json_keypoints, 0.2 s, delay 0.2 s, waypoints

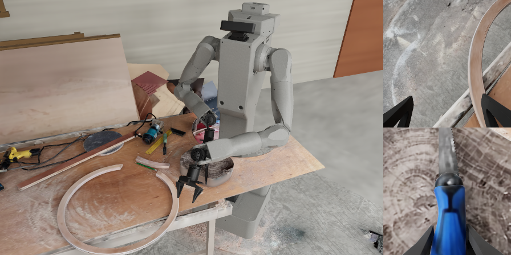R 350 -45 72, 59 21 -78, 35 -94 1, 33. L 779 43 161, 65 1 -76, 2 -100 0, 73. Base. Head 8 58. Camera 1754 575 1320, -73 -38 -56, -46 89 0
{"right": {"points": [278.9, -71.0, 165.8, 340.2, -20.5, 72.0, 359.0, -70.4, 72.5]}, "left": {"points": [701.1, 41.3, 251.7, 779.8, -3.6, 160.3, 778.4, 89.6, 160.7]}, "base": [0.0, 0.0, 0.000], "head": [0.138, 1.010]}

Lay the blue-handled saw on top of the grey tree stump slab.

{"right": {"points": [281.4, -72.9, 165.2, 337.1, -4.7, 71.4, 369.3, -91.5, 73.1]}, "left": {"points": [701.5, 41.2, 251.0, 780.3, -4.0, 159.6, 778.6, 90.1, 160.0]}, "base": [0.1, 0.0, 0.000], "head": [0.138, 1.003]}
